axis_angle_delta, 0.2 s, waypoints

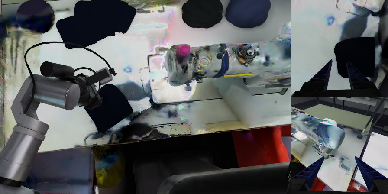R 260 -517 221, 73 39 -56, 50 -87 4, 103. L 319 307 21, 14 -31 -94, -91 -41 0, 48. Camera 169 186 841, 14 -6 -99, -11 -99 4

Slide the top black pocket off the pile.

left position: -0.1 -0.1 -0.5; rotation: -0.01 0.02 1.00 0.4; gripper: 4.6
